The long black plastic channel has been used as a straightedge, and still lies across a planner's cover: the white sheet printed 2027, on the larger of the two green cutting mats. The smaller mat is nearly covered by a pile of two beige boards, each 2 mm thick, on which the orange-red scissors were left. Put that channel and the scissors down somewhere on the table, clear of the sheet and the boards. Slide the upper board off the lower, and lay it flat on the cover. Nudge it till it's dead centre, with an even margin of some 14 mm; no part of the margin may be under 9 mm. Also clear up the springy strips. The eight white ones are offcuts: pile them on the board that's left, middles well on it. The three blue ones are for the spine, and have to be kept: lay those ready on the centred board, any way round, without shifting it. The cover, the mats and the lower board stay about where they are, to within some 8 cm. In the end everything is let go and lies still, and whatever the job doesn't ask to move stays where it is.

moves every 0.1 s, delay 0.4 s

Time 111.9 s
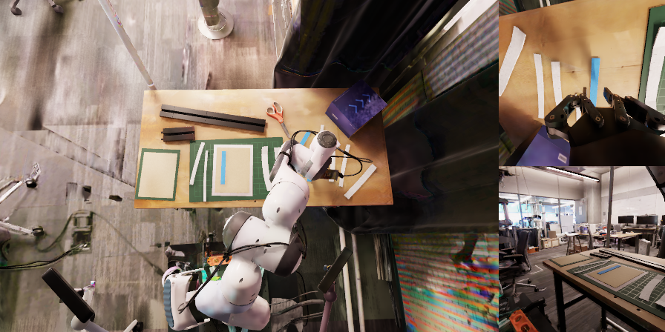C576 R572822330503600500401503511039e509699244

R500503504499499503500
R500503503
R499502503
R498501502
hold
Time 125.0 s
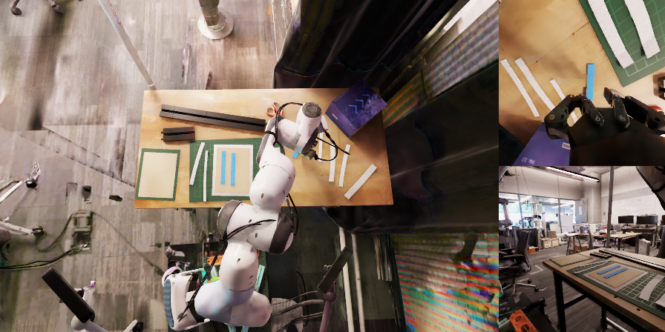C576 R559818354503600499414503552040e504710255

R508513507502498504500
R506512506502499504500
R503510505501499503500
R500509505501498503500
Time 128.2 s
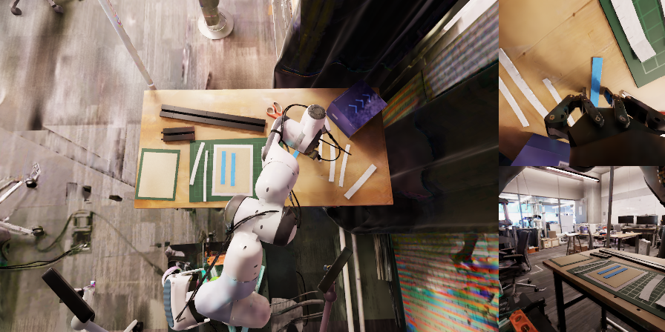C576 R562829356499600498414500551038e508718260

R500509501501499499481
R500493500501499499481
R500478500
R486465493500497499490
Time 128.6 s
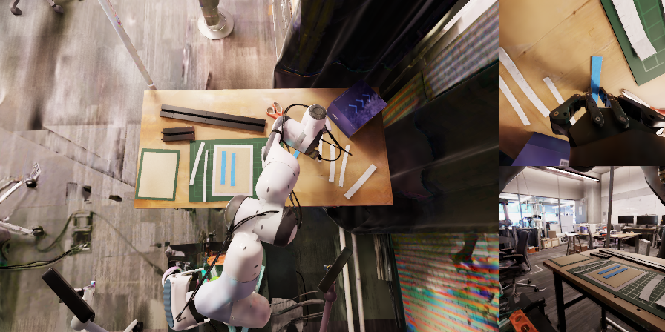C576 R563828357499600499414500551019e508718260

R472452486500494500490
R460456478499492500490
R453466469499491499490
R451478463498490499490
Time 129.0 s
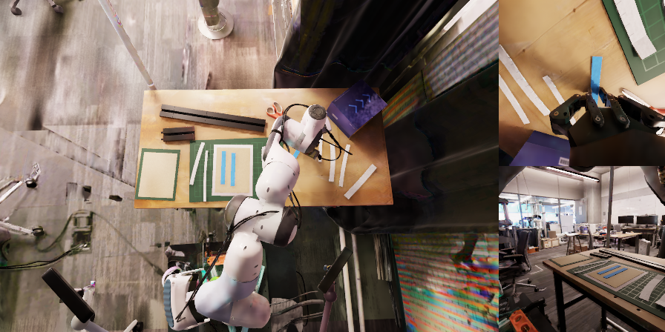C576 R563828357499600500414499550019e508717260

R465486467498492498490
R467489467498492498490
R467489468499492498490
R462488467500491498490
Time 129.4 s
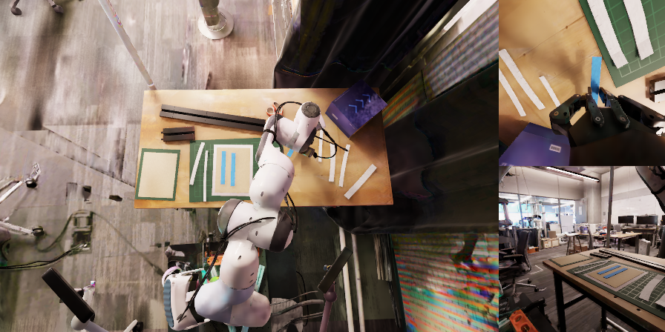C576 R552819356498600501410498544019e504710256

R470487472500493498490
R468486471500492498490
R466486471500491498490
R462487469500490498490
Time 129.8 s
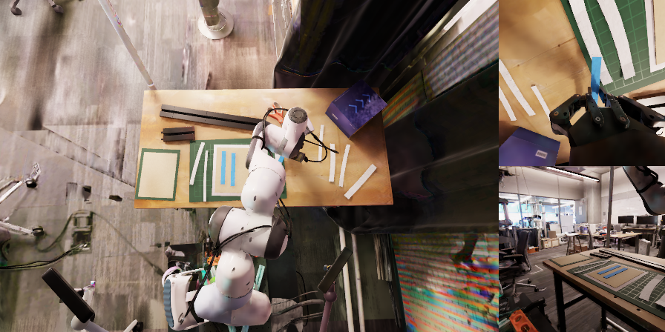C576 R541820350498600500407498537019e499703251

R471487474500493498490
R470487473500493498490
R469487473500492498490
R464487471500491498490
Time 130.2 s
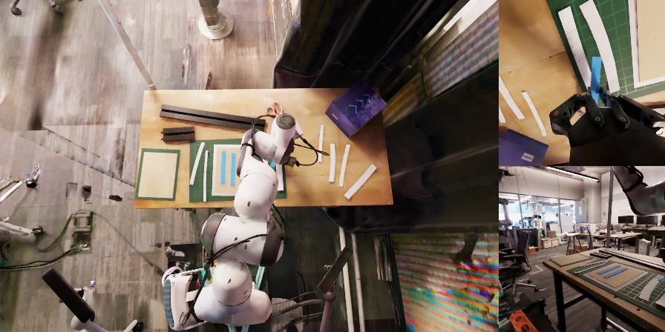C576 R530819344498600500404498529019e495697245

R472487476501493499490
R470487475501493499490
R469487474501492498490
R465488472501491498490
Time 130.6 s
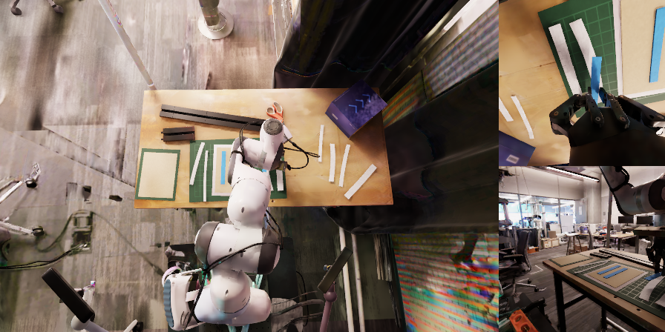C576 R520819339498600499402499522019e492693240

R473488477501493498490
R472489477501493498490
R473490477501493498490
R472491477501493498490
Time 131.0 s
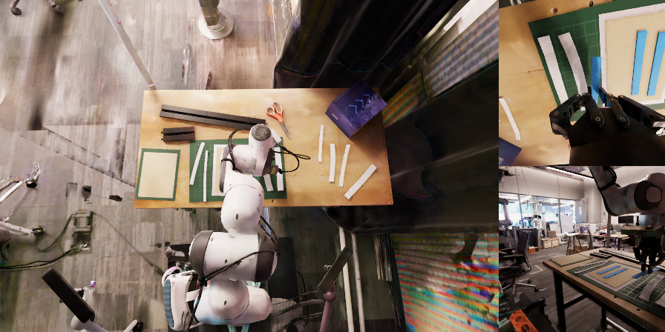C576 R509819333498600499401498514019e490690236

R475491480501495498490
R483497484501497498490
R491501488
R497504491501500498490
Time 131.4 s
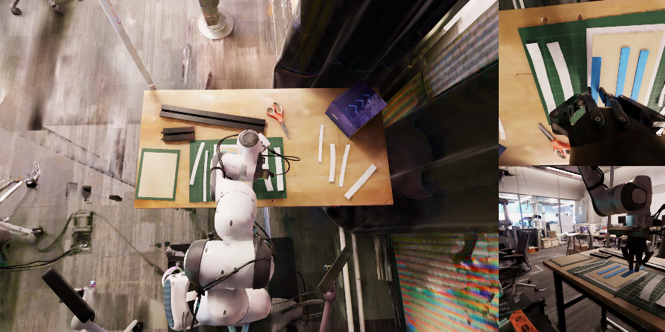C576 R498819328498600499400498505019e488687231

R500504493
R501502496
R502502499
R502503501
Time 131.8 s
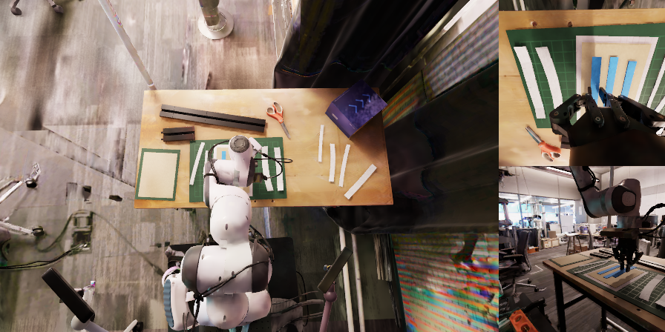C576 R492821324498600499400498500019e487686229

R503502501
R503502502
R503501503
R503500504
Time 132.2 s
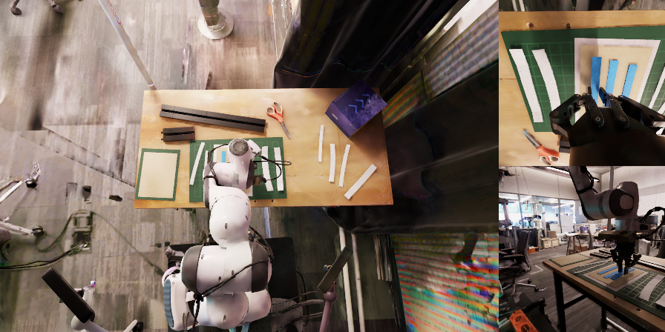C576 R491823322498600500400498499019e486686229

R503499506
R503498506
R503497505
R503496505
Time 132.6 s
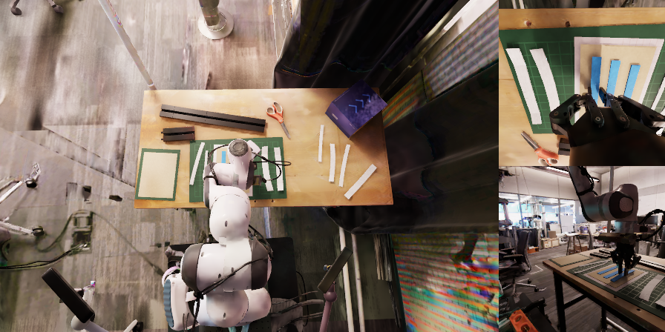C576 R491825322498600500400498499019e486686230

R503495505
R503495505
R503495505
R503495505
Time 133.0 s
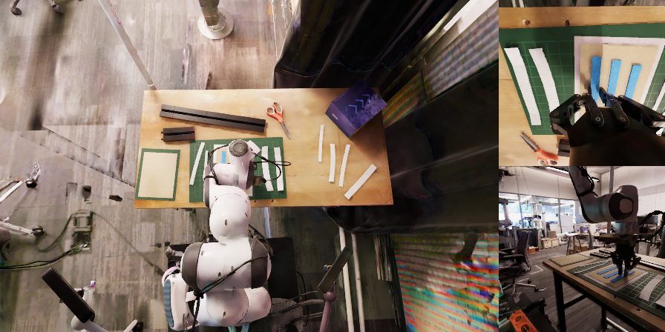C576 R491826323498600500400498499019e486687231

R502496504
R502498502
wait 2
R501500498
R501500498
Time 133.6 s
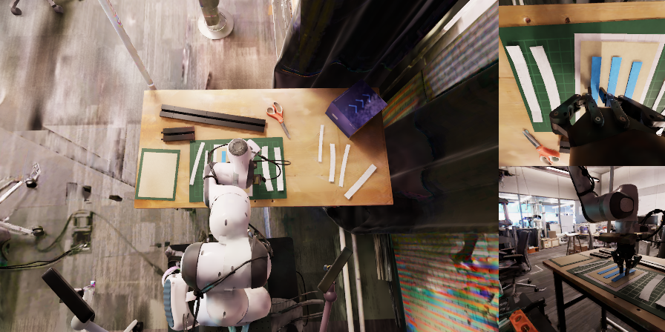C576 R491825324499600501400499500019e486687231

R500500498
hold
hold
hold
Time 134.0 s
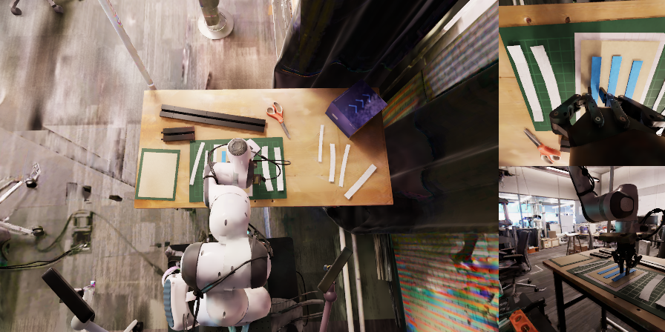C576 R492824324499600501400499501019e486687231

hold
R500500500500499500514
R500500500500499500511
R500500500500499500511
